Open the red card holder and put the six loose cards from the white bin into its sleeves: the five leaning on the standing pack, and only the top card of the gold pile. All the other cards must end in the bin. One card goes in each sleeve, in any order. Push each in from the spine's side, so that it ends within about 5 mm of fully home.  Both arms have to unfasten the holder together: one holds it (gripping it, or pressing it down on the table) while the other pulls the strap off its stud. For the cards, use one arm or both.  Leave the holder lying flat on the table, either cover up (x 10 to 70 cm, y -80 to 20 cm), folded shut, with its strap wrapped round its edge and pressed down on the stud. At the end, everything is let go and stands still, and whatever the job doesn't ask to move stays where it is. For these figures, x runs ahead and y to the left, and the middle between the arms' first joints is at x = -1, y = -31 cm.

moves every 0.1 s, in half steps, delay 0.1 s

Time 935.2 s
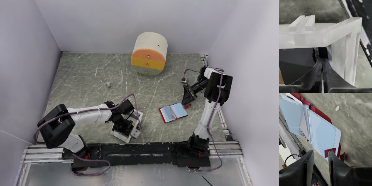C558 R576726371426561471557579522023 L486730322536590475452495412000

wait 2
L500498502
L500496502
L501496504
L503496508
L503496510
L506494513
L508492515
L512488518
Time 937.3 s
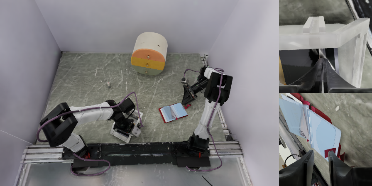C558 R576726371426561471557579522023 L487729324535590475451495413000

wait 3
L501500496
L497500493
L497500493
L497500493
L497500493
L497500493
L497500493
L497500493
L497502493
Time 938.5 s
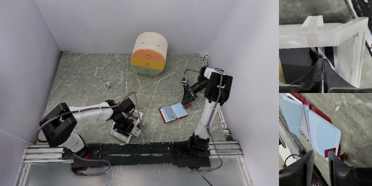C558 R576726371426561471557579522023 L487729323536590475451495413000

L497504495
L498504498
hold
hold
hold
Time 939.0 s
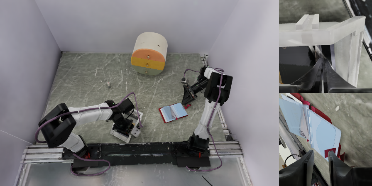C558 R576726371426561471557579522023 L486729323535590475452494412000

hold
L502498502489500506500
L502498502480500513500
L502496502469500520500
L502492502463500521500
L496490499458502522500
L491488495456502522500
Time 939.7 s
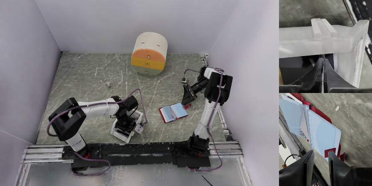C558 R576726371426561471557579522023 L488729324528589463454479414000

L489490490467504518500
L486490488476504511500
L486490486485504506500
L491490493490504503500
L496492497492502501500
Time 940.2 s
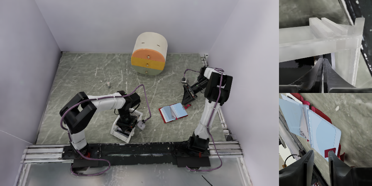C558 R576726371426561471557579522023 L487729323522586453456466417000

L498494500494502501500
L500496502
hold
hold
hold
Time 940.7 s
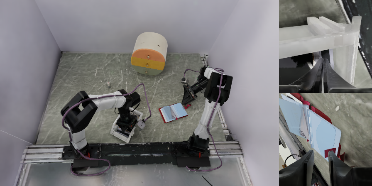C558 R576726371426561471557579522023 L487728323521584450455463419000

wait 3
L505490509509500495500
L508478515518500490500
L521478539531500480500
L533476563544498472500
L528484559540498477500
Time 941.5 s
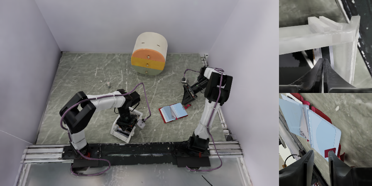C558 R576726371426561471557579522023 L489725325526586455453471417000

L525498562533498484500
L520508557525498492500
L518510557523498493500
L520512557523500495500
L523512554521500495500
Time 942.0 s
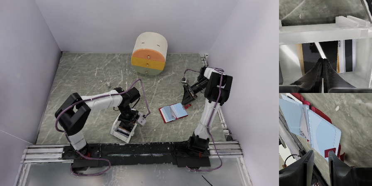C558 R576726371426561471557579522023 L492725332533588465452483414000

L521510550519500495500
L518510545519500497500
L514508540517500496500
L513510534514500498500
L510516530514500498500
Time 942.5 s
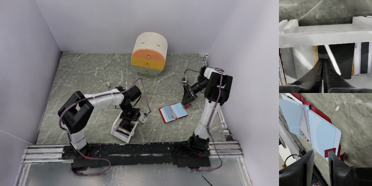C558 R576726371426561471557579522023 L495726337534588468452488413000

L508520527512500498500
L506518525512500498500
L503514521512498500500
L500512516510498501500
L498510514510498501500
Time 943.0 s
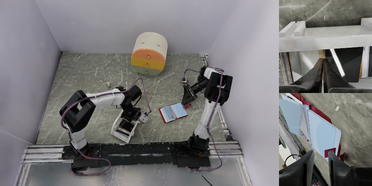C558 R576726371426561471557579522023 L496728339536588470451490413000

L496510512510498501500
L498510512510498501500
L497510510508498503500
L495506505
hold
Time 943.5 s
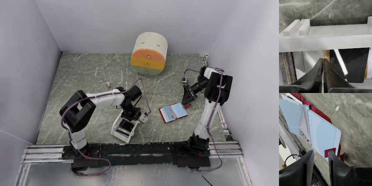C558 R576726371426561471557579522023 L496729340535590473452493413000

hold
hold
L501498496
L503498496
L501498496
hold
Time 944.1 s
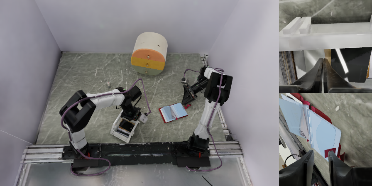C558 R576726371426561471557579522023 L496730341535590474452493412000

L499500496492500503500
L499504494485500506500
L499504494485500506500
L503502496487502504500
L505496497490502501500
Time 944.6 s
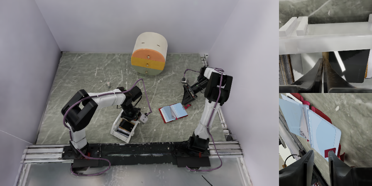C558 R576726371426561471557579522023 L495731340532590471452489413000

L506492499492502499500
L508492499494500497500
L506494499494500497500
L506496499494500497500
L504498501
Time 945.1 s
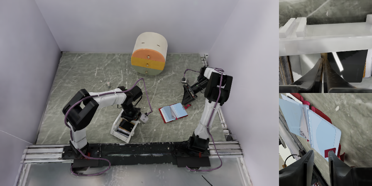C558 R576726371426561471557579522023 L495730339531590469453487413000

hold
hold
hold
hold
L500500500
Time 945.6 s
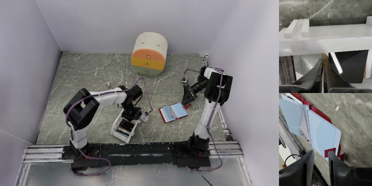C558 R576726371426561471557579522023 L496730340532589468453486413000

L498502498
hold
hold
L497502495
L497502495
L497502495
L497502495
L497502495
L497502495
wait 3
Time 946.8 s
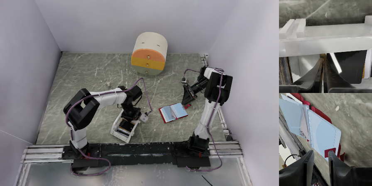C558 R576726371426561471557579522023 L495731339532589467453485413000

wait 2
L502498502502500498514
L502498502502500498507
L501496504502500498506
L501496504
L503496505
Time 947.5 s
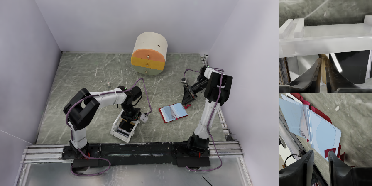C558 R576726371426561471557579522023 L495731339532589467453485413005

L504496503
L502498502
hold
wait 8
L500500500500500500507
L500500500500500500507
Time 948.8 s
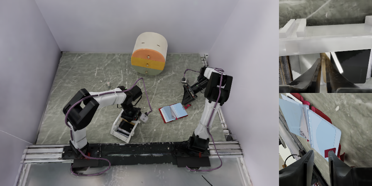C558 R576726371426561471557579522023 L495730339532589468453486413006

L500500500500500500505
hold
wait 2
L500500500500500500505
L500500500500500500505
hold
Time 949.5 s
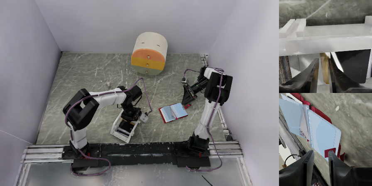C558 R576726371426561471557579522023 L495730339532589468453486413015

hold
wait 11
L500496500500500502493
L500492500500500502493
L497492495500500500486
L493492491500500502492
